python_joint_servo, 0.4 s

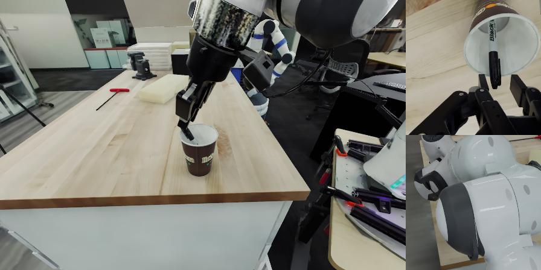R joints 8 5 31 -126 -25 149 46, 490 386 136, 36 8 -93, -21 98 0, 34. Camera 276 632 317, 47 -68 -56, -82 -57 -1
arm.servo_j([0.147, 0.081, 0.548, -2.196, -0.432, 2.592, 0.806])
arm.gripper.move(0.034)

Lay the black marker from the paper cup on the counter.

arm.servo_j([0.147, 0.123, 0.542, -2.182, -0.486, 2.607, 0.843])
